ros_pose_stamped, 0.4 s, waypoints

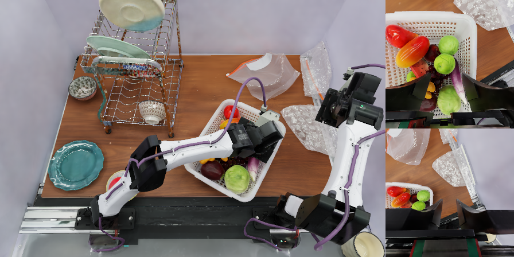R 259 -421 251, 58 -26 -77, -41 -91 0, 38. L 227 -205 125, 56 -36 -75, -54 -84 1, 86. Camera -171 13 954, 49 -1 -87, 0 -100 1
right_pose: {position: {x: 0.2592, y: -0.4206, z: 0.2515}, orientation: {x: 0.921, y: -0.196, z: 0.329, w: 0.069}}
right_gripper: {position: 0.0383}
left_pose: {position: {x: 0.2271, y: -0.2048, z: 0.1247}, orientation: {x: 0.897, y: -0.262, z: 0.342, w: 0.103}}
left_gripper: {position: 0.0856}

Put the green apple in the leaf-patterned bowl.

right_pose: {position: {x: 0.2598, y: -0.4211, z: 0.2527}, orientation: {x: 0.921, y: -0.197, z: 0.328, w: 0.070}}
right_gripper: {position: 0.0372}
left_pose: {position: {x: 0.2303, y: -0.1999, z: 0.1230}, orientation: {x: 0.897, y: -0.258, z: 0.346, w: 0.092}}
